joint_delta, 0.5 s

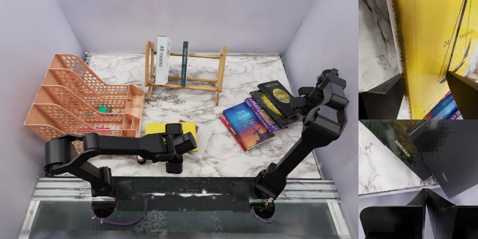R joints -33 112 85 -54 5 -118, 325 -542 66, 8 -16 -98, 99 -10 9, 0. L joints -73 85 48 -29 -23 -156, 159 18 72, 49 -24 -84, 87 3 49, 49. Camera -169 17 853, 50 0 -87, 1 -100 1

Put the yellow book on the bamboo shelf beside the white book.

L522474581399512518477
